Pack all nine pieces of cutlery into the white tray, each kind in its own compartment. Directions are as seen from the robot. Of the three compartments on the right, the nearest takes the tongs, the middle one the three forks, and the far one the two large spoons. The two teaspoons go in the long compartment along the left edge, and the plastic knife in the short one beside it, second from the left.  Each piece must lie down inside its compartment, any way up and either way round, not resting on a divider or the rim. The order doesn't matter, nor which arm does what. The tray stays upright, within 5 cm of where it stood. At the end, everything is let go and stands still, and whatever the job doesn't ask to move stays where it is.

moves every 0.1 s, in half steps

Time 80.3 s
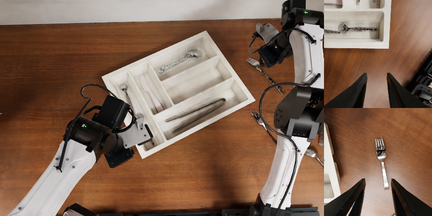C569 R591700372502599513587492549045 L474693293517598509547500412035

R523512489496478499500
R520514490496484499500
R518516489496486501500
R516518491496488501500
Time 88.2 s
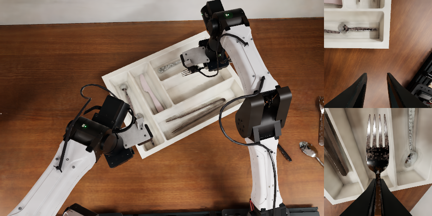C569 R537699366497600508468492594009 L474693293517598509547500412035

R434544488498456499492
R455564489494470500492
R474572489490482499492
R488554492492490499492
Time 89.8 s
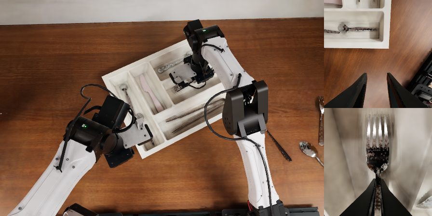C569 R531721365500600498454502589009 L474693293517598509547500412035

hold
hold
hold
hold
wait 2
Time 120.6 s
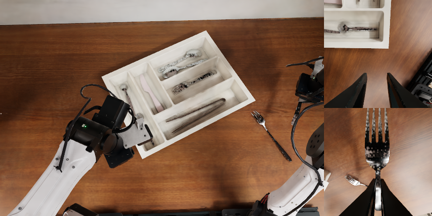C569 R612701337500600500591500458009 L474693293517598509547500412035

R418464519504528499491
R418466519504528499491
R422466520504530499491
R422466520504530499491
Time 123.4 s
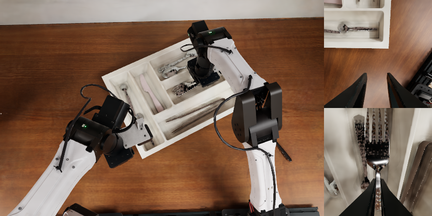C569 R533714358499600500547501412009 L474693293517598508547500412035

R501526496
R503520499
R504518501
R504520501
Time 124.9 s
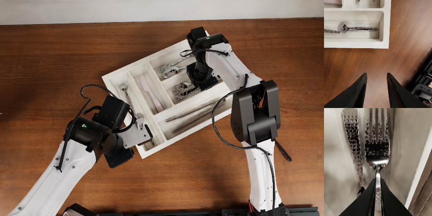C569 R533720357500600500547500412009 L474693293517598508547500412035

hold
hold
R501500503500500500514
R501500503500500500511
R499498502500498500508
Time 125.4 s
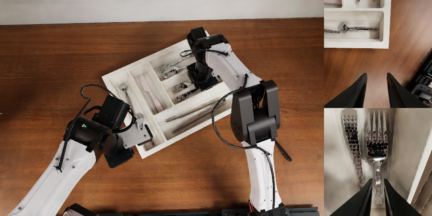C569 R533721357500600500547500412020 L474693293517598508547500412035

hold
hold
hold
R499468502508500503500
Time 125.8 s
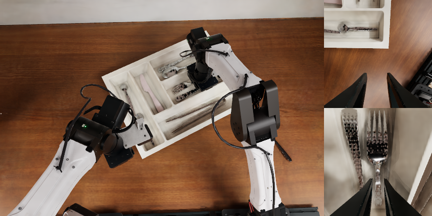C569 R533721357500600499547499412020 L474693293517598508547500412035

R499436504513500504500
R499402502513500504500
R499368504513500504500
R510362501513488504500
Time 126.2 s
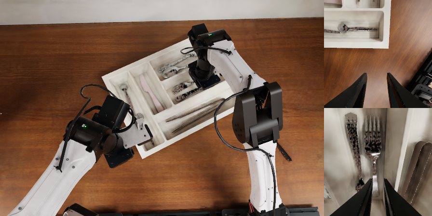C569 R534713356500600499548499412020 L474693293517598508547500412035

R518370504517474506500
R538396487514462503507
R554416478510454501507
R565438465506448500508
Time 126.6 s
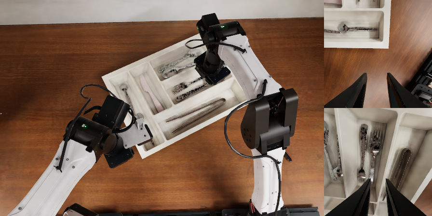C569 R539701354499600503563503422027 L474693293517598508547500412035

R568456455503444499500
R567468451499442497506
R565470457501442498500
R564472460504442501506
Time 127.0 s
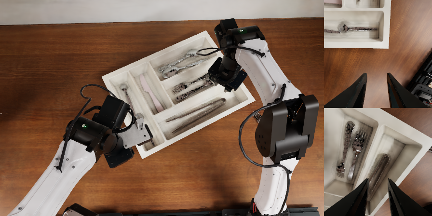C569 R550699346500600498581499441034 L474693293517598508547500412035

R565472458504440501500
R565472457504440501506
R563474458504440501505
R561476457506440502506
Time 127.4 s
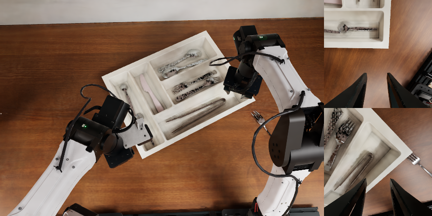C569 R560699339500600495594498466042 L474693293517598508547500412035

R561478457506440502500
R561480455506440502500
R561482455506440502500
R561486455506438502500
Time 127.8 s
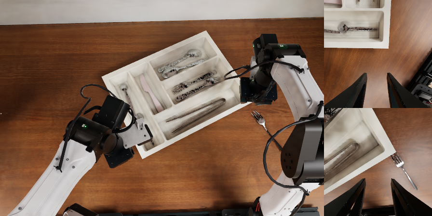C569 R571698332500600495600500493044 L474693293517598508547500412035

R561490455508438501500
R560494455508438501500
R558496454506438502500
R555500457506440502500
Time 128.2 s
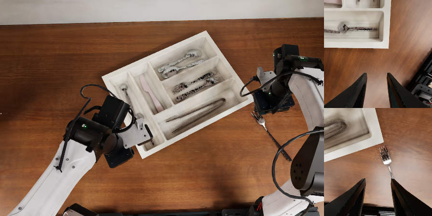C569 R581700325500600496598501521044 L474693293517598508547500412035

R546502463506446502500
R534500467506454502500
R528498474506464502500
R522498478506472502500
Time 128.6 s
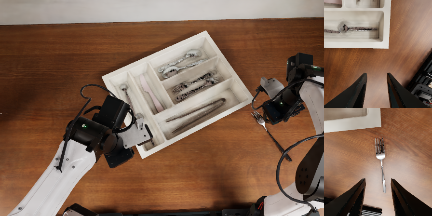C569 R588702321500600495591502541044 L474693293517598508547500412035

R519496481506480502500
R514494484506484500500
R511494485508488501500
R511492485508490501500
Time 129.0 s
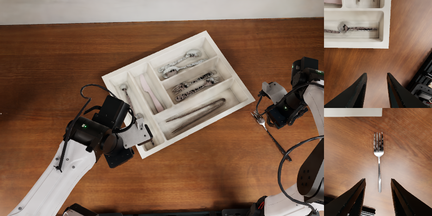C569 R591704319500600496588502548044 L474693293517598508547500412035

R511494485506492502500
R511494487506492502500
R506492489506496502500
R501490492506498502500
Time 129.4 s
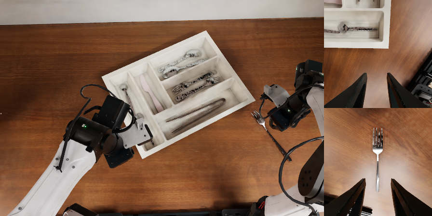C569 R593704318500600496586502551044 L474693293517598508547500412035

R500488494506500502500
R500488494506500502500
R500488494508502503500
R497488495508502503500
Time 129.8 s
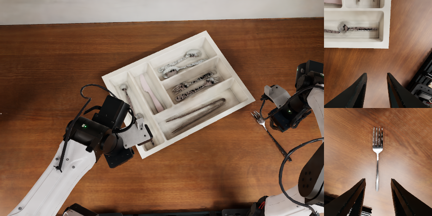C569 R593704317501600496586501552044 L474693293517598508547500412035

R497490497506502502500
R496494499
hold
hold
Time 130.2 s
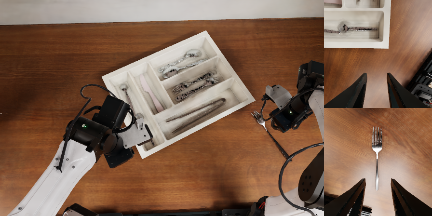C569 R593703317501600498586500552044 L474693293517598508547500412035

hold
hold
hold
hold
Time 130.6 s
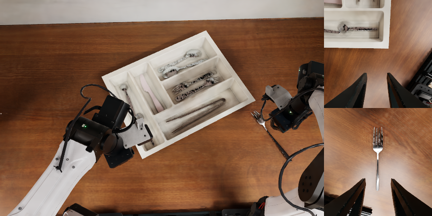C569 R593703317500600498586501551044 L474693293517598508547500412035

hold
hold
R505518491
R510534482
R512556470
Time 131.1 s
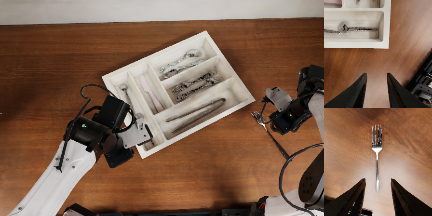C569 R594707316500600499587500550044 L474693293517598508547500412035

R510560470498500499500
R506544477
R503538484
R503536492
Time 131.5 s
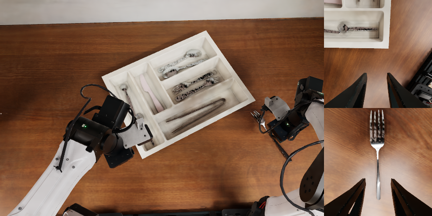C569 R595714312500600500587499549044 L474693293517598508547500412035

R501538490
R499538489
R499534489493500502500
R499534491493500502500
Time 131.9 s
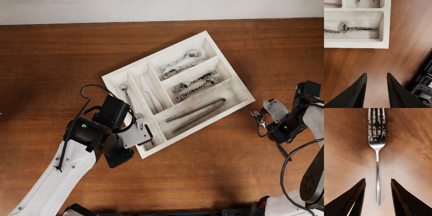C569 R595718312501600502587498549044 L474693293517598508547500412035

R500532494493498502500
R499532496493498502500
R497534495493498502500
R497534495493498502500
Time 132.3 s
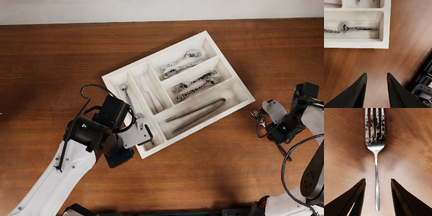C569 R596721312501600502587498549044 L474693293517598508547500412035

R496528492493498502500
R496520492493498502500
R496516492493498502500
R497516495493498502500
R497516495493498502500
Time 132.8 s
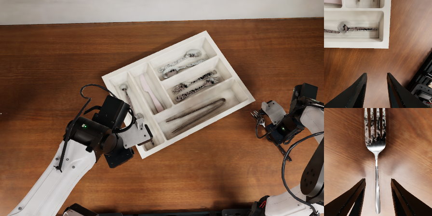C569 R595722312501600501587499549044 L474693293517598508547500412035

R497516495493498502500
R499510497
hold
hold
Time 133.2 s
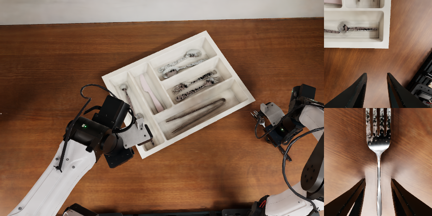C569 R595724311500600499587501549044 L474693293517598508547500412035

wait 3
R501498503
R501498503
R501498503
R501498503
hold
R501498504
R501498504
hold
hold
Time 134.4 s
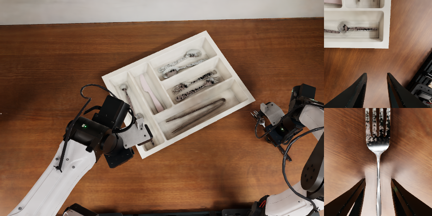C569 R595724312500600499587501550044 L474693293517598508547500412035

hold
hold
R500500500500500500460
R501500498500502500460
R501500498500500500479
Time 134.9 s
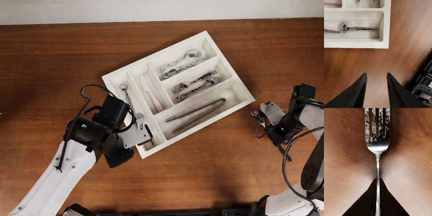C569 R595724312500600499587501550006 L474693293517598508547500412035

R500500500500500500495
R500500500500500500495
R501500498500500500495
R501470503505500497495
R503440505512500496495
R506402513515502494495
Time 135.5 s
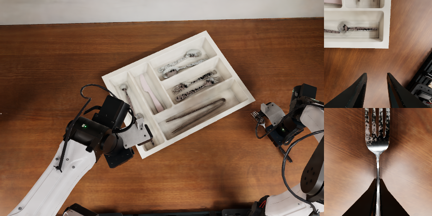C569 R595720310500600498587501550006 L474693293517598508547500412035

R510374520515502494495
R499382527514510496495
R489402528512518496495
R468428533509534499495
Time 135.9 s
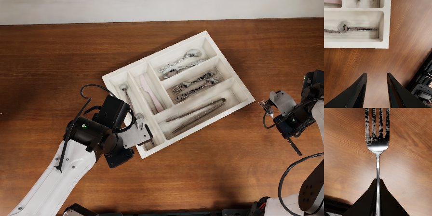C569 R594703314501600501589499546006 L474693293517598508547500412035

R450442542508544501495
R441458550506552502495
R438472551503558503495
R437490550501562504495
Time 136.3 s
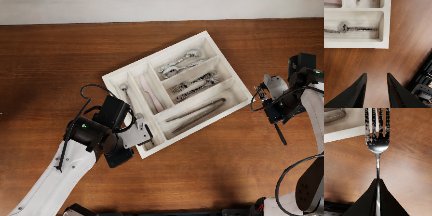C569 R584697322501600504596498527006 L474693293517598508547500412035

R435496548498564506495
R435496548498564506495
R435496550499564504495
R435496550499564504495
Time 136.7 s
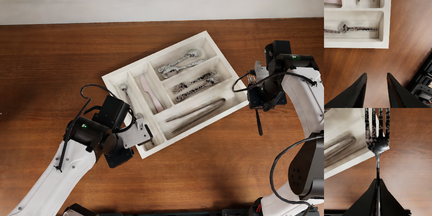C569 R573697330500600502600500501006 L474693293517598508547500412035

R433498549497564503495
R435498550497564503495
R432498551499564504495
R433498549499564502495
